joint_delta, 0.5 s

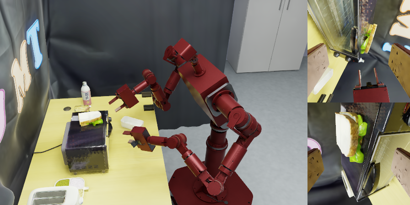R joints 152 -99 -96 -121 -9 93 89, 626 -229 266, 88 3 -47, -47 -2 -88, 65. L joints 17 74 -33 -108 -27 45 -125, 627 68 257, 58 -76 -31, 36 -10 93, 59. Base. Camera 945 1296 1346, -29 -77 -56, -93 35 0

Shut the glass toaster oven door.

done
